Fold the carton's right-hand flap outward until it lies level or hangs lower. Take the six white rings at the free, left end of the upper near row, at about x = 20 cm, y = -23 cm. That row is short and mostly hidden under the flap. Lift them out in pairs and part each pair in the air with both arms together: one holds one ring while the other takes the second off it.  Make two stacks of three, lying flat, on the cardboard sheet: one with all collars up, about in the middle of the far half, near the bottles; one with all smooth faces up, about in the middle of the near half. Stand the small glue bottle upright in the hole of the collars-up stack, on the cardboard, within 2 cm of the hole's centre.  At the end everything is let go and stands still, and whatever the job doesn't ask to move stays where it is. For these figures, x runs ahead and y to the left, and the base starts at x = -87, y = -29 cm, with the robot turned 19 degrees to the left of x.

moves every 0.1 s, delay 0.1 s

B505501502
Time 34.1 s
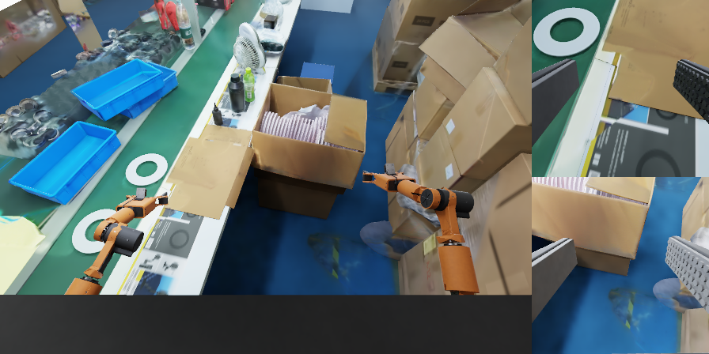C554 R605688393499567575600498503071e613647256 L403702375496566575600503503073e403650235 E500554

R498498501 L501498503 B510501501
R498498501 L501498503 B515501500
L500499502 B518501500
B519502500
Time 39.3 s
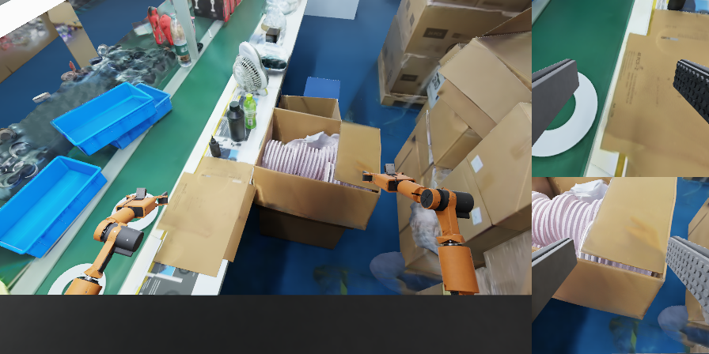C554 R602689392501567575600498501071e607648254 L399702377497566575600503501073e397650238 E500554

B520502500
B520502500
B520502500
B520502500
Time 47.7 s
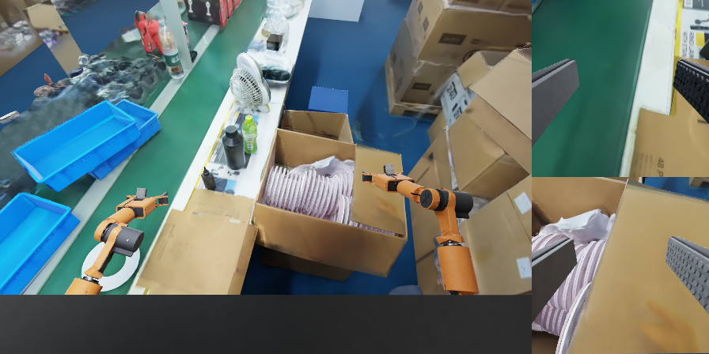C554 R598689393501567575600497501071e601648255 L395703379497566575600503501073e393650239 E500554

R490507490501508500460
R480514480502515499460
R474517474504522499460
R465521468504524499475
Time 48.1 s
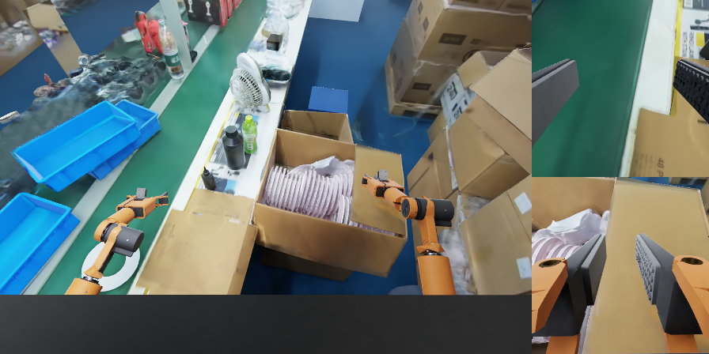C554 R593693388515564575598497483018e586649249 L395703379497566575600503501073e393650239 E500554

R464522466504526498490
R461522465504526498500
R461521466504526498500e446479502
R464520469504524497500e475488516
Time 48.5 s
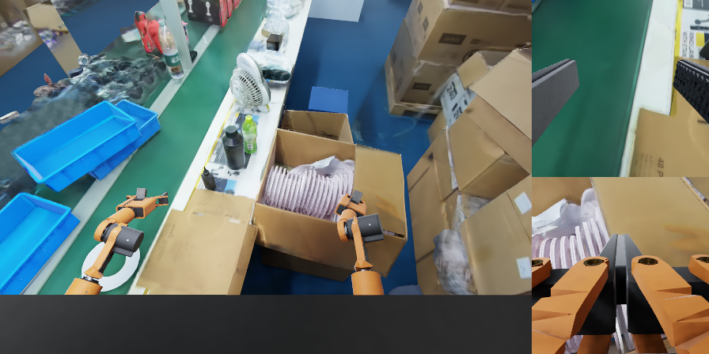C554 R579702373544560567584499446000e552642242 L395703379497566575600503501073e393650239 E500554

R470517472504524496500
R484520485503516497500
R494525497501509498500e508498537
R506528504500504499500e518502534
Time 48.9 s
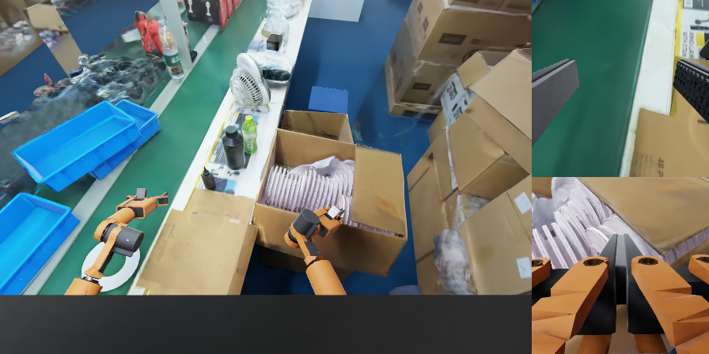C554 R569712363563556554564501424000e545638252 L395703379497566575600503501073e393650239 E500554

R513526511
R518519506
R519509501
R521503497
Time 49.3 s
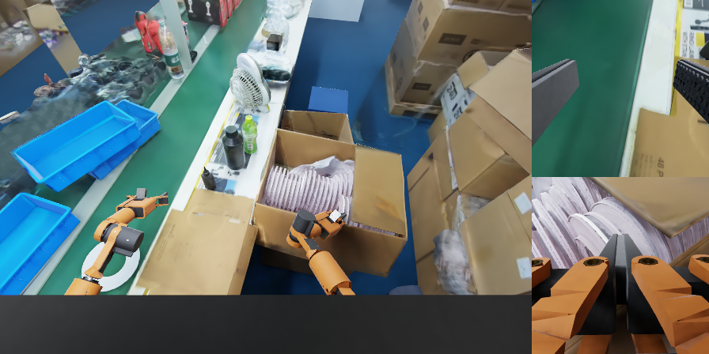C554 R574721366565555553563500422000e551640261 L395703379497566575600503501073e393650239 E500554

R523500495e519512489
R522490496e520512486
R521481497
R519471497500499500500
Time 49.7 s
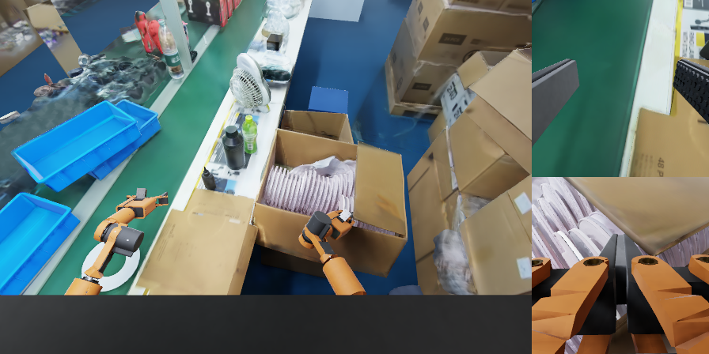C554 R582718365564555553564500423000e558644255 L395703379497566575600503501073e393650239 E500554

R518464497500498501500
R518462496499493503500e522511471
R518463495497489504500e531513468
R523466494495486504500
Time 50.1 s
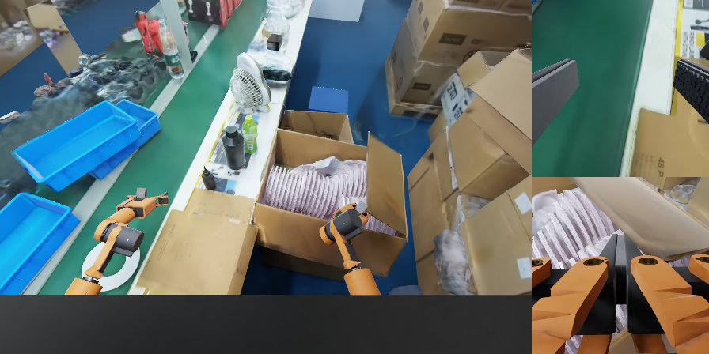C554 R590702364559557557570500428000e564647244 L395703379497566575600503501073e393650239 E500554

R525467493495485505500
R529470492495485506500
R531472492494485506500
R536474492493487505500
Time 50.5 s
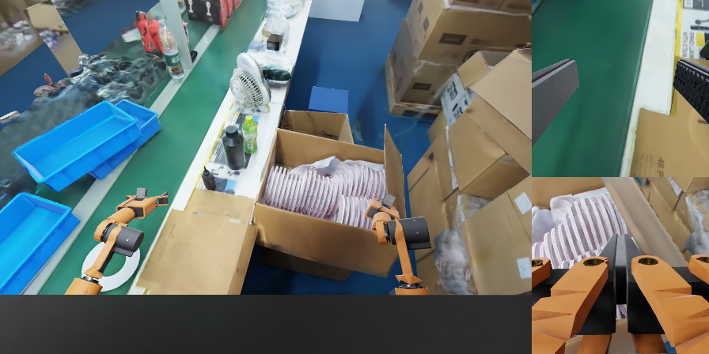C554 R600689362540566563585500447000e580650236 L395703379497566575600503501073e393650239 E500554

R538477492493488504500
R541483491494493504500
R543487491494499503500
R543494491494504503500
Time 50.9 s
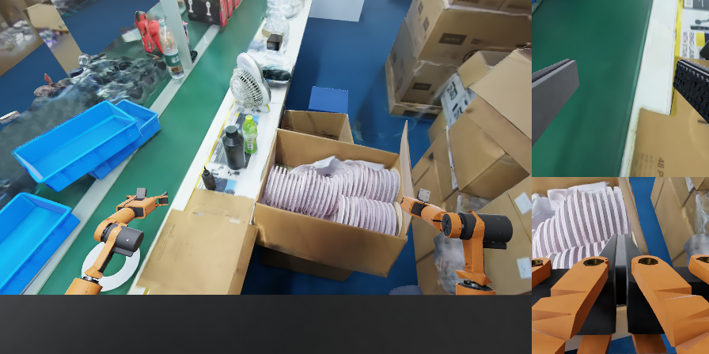C554 R616681357527575560591500459000e600650237 L395703379497566575600503501073e393650239 E500554

R544498491494507503500
R543505490495506502500
R542510491497505501500
R540518491499503501500
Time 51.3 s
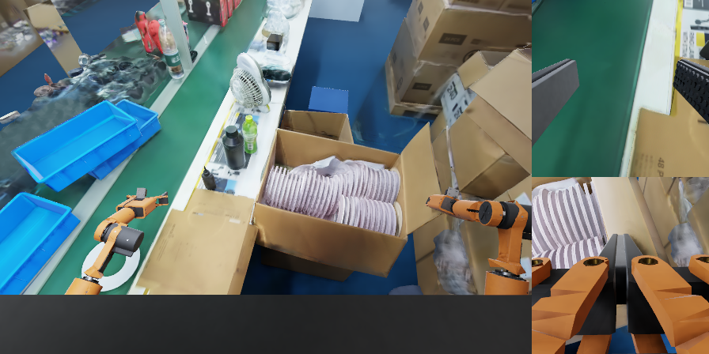C554 R634680354528580553588500452000e609648241 L395703379497566575600503501073e393650239 E500554

R537522491
R533528491
R530532492
R525536493
